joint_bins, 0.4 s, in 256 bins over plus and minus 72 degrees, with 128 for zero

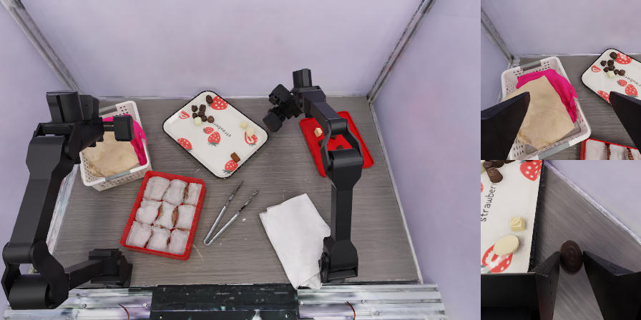R joints 6 132 102 -28 -24 -37, 546 -177 70, 43 45 -78, 75 -66 4, 23. L joints 0 70 74 -44 -1 1, 354 309 284, 76 2 -65, 0 -100 -3, 86. Camera -115 -48 920, 48 0 -88, -1 -100 0

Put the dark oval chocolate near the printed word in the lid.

108 120 114 136 129 131 49 128 128 128 128 128 128 255
